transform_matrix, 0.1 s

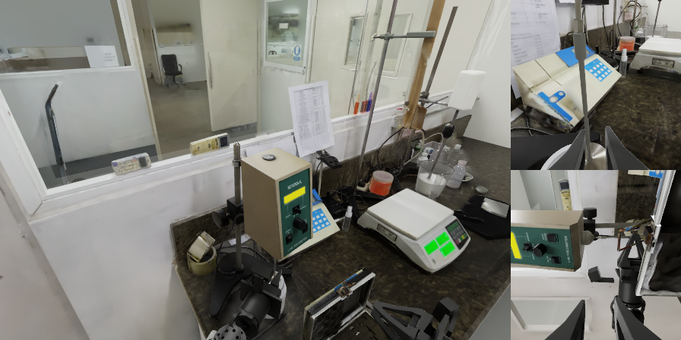R 439 -171 231, 70 71 0, -1 1 -100, 23. L 592 8 148, 87 -48 -5, -48 -87 -2, 16. Base. Camera 150 59 690, 88 0 -48, 0 -100 0
right matrix: 0.709 -0.006 0.705 0.439 -0.705 0.005 0.709 -0.171 -0.008 -1.000 0.000 0.231; gripper: 0.023
left matrix: 0.038 -0.485 0.874 0.592 -0.039 -0.874 -0.483 0.008 0.998 -0.016 -0.052 0.148; gripper: 0.016
base: 0.000 0.000 0.000

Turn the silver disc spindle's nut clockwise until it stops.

right matrix: 0.710 -0.006 0.705 0.439 -0.705 0.005 0.710 -0.171 -0.007 -1.000 -0.001 0.231; gripper: 0.024
left matrix: 0.023 -0.622 0.782 0.594 -0.055 -0.782 -0.621 0.014 0.998 -0.029 -0.052 0.151
